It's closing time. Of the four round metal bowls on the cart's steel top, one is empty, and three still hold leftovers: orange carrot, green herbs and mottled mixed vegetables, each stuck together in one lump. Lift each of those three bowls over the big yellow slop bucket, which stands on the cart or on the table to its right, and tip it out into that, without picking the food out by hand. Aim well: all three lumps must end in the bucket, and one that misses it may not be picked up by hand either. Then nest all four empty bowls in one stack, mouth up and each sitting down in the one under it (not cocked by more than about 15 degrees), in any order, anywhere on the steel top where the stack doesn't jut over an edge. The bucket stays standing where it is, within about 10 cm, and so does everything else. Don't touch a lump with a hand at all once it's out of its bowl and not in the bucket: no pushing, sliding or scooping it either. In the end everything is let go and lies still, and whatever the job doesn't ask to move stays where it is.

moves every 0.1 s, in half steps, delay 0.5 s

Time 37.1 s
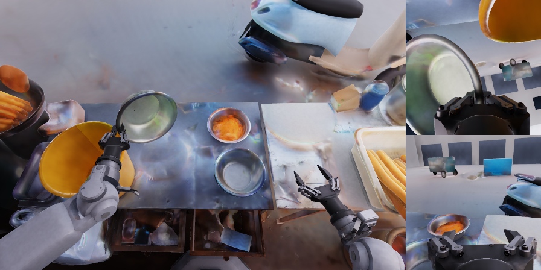C560 R589680317478528593597502523090e595689163 L431659354493530595400492495015e366637226

L616548471468506474490
L617550466466506475490
L618550462466506475490
L614550461464506477490
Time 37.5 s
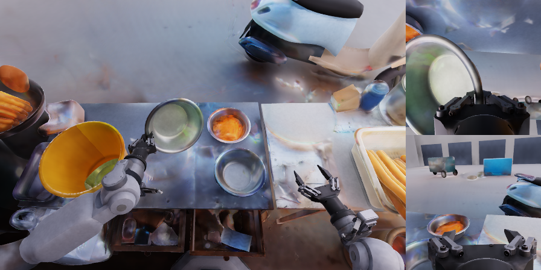C560 R589680317478528593597502523090e595689163 L457675349507554584401516498015e375655244

L614552457460506478490e556512563
L612552455458504479490e551500562
L606552455455504482490
L607554453451504483490
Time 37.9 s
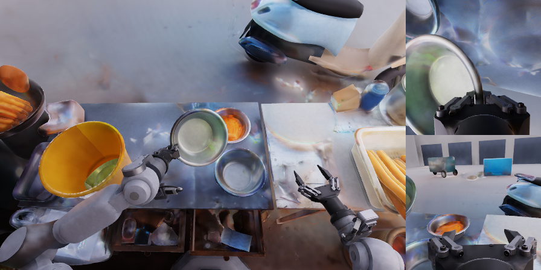C560 R589680317478528593597502523090e595689163 L477685342519570569405531495015e385663256

L588548464454500486490e551494548
L567542472459500489490e535478542
L537530489471500494490
L529522492480500495490
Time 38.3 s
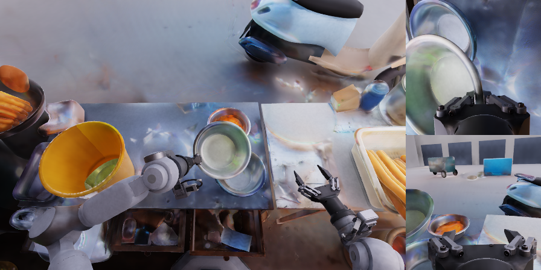C560 R589680317478528593597502523090e595689163 L503699330534585539411542485015e398666269

L516510497491500498490e504482513
L508502500e495478510
L499496504
hold
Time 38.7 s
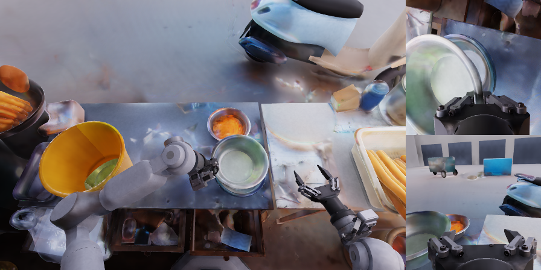C560 R589680317478528593597502523090e595689163 L515707324540590516414543474015e405666276

hold
hold
hold
hold
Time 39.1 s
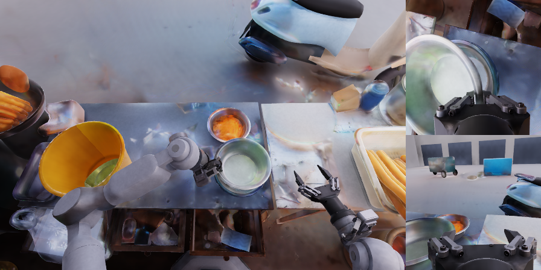C560 R589680317478528593597502523090e595689163 L516708324540591513414542472015e406664277

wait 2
L504520501503498497490
L507538502507496494490
L505558494505498496490e478504481
L504562493503500497490e482500487
L497552497
L497544497
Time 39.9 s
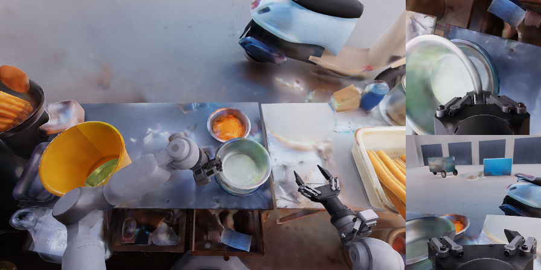C560 R589680317478528593597502523090e595689163 L517709325542589516415545473015e405664276

L498532499
L499524498
L500514500
L500506500
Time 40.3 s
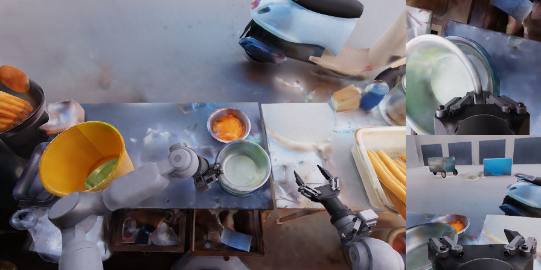C560 R589680317478528593597502523090e595689163 L518719325544588518416547473015e403666274

hold
hold
hold
L502498499500500500522
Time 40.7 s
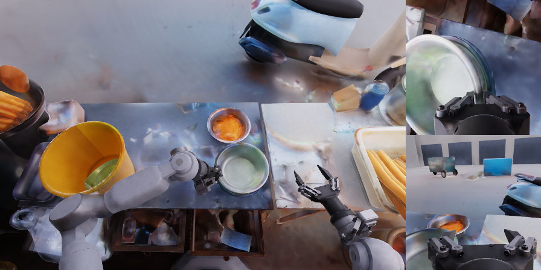C560 R589680317478528593597502523090e595689163 L517723325544588518416547473015e403667273

L502494499500500500522
L495482497500500500519
L488468495500498500506
L475448493
L466434489
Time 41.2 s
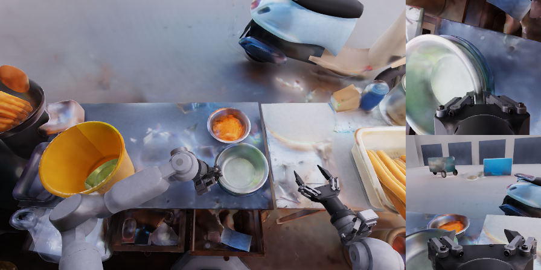C560 R589680317478528593597502523090e595689163 L517723325544588518416547473023e402667273

L461430488e462450497
L463432488e462444497
L475462493
L491488498
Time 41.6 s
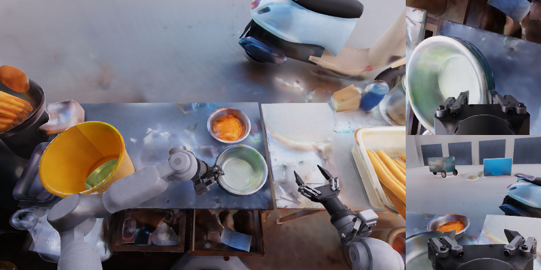C560 R589680317478528593597502523090e595689163 L515718323544588518416547472035e400664272

hold
L499502496
L498502499
L498502499
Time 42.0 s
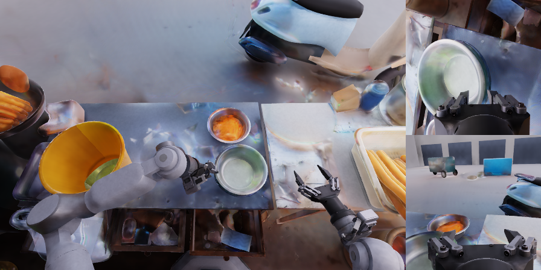C560 R589680317478528593597502523090e595689163 L509706322544588519416548473036e395658272

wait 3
L498508530500496500500
L498516559499490498500
L496526595499484498500
L493532614498480499500
L490534624497478497500
L488534626497476497500
L488538626499476496500
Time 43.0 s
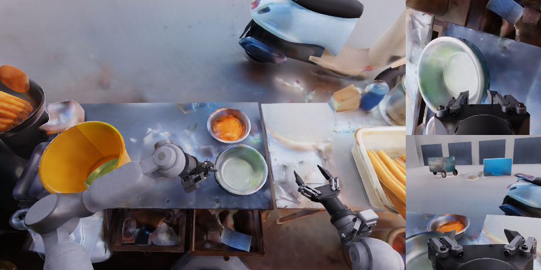C560 R589680317478528593597502523090e595689163 L509707326544588520417548470036e396657273

L492538625501478496500
L489538607499482498500
L489532593501484498500
L491524571501488498500
